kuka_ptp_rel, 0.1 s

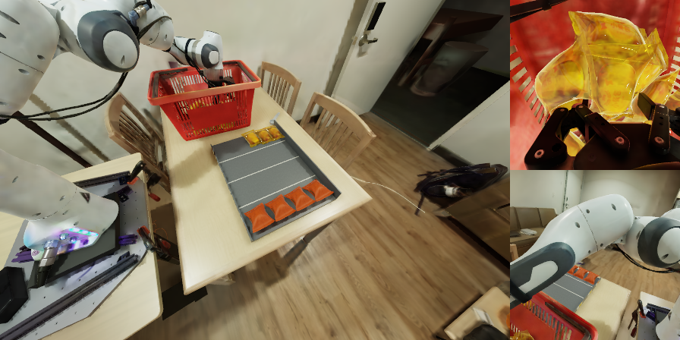R joints 27 60 13 -63 -11 109 -122, 577 402 69, -20 -12 -97, -28 -94 17, 75. Camera 385 -421 575, 29 53 -80, 88 -48 -1

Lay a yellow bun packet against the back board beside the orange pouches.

PTP_REL {A1 -0.01, A2 0.04, A3 -0.01, A4 0.07, A5 0.06, A6 0.00, A7 -0.01}
GRIP(72.6)
